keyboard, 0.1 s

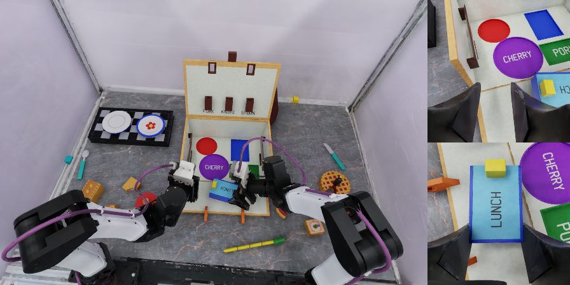R 78 837 353, -82 52 24, 29 0 96, 62. L -63 785 384, 29 25 92, 95 0 -30, 40. Camera 884, 1 83 55, 100 -2 0

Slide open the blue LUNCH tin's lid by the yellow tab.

R> x41 L> x1
